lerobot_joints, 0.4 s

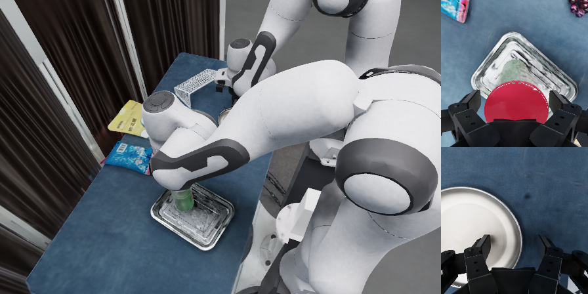R joints 9 13 -13 -154 11 166 -69, 399 -299 20, -1 0 -100, 15 -99 0, 58. L joints 3 -8 -14 -145 -3 137 9, 440 163 182, 0 -1 -100, -89 -46 1, 85. Camera 170 524 965, 20 -53 -82, -94 -35 0
{"right_j1.pos": 8.9, "right_j2.pos": 12.9, "right_j3.pos": -13.5, "right_j4.pos": -154.2, "right_j5.pos": 11.4, "right_j6.pos": 165.8, "right_j7.pos": -68.8, "right_grip.pos": 69, "left_j1.pos": 2.5, "left_j2.pos": -7.7, "left_j3.pos": -13.6, "left_j4.pos": -144.9, "left_j5.pos": -3.4, "left_j6.pos": 137.2, "left_j7.pos": 9.3, "left_grip.pos": 100}

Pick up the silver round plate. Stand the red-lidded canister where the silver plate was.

{"right_j1.pos": 8.6, "right_j2.pos": 12.9, "right_j3.pos": -13.1, "right_j4.pos": -154.6, "right_j5.pos": 11.9, "right_j6.pos": 166.9, "right_j7.pos": -69.2, "right_grip.pos": 7, "left_j1.pos": 2.6, "left_j2.pos": -8.3, "left_j3.pos": -13.5, "left_j4.pos": -145.7, "left_j5.pos": -3.1, "left_j6.pos": 137.5, "left_j7.pos": 9.5, "left_grip.pos": 38}
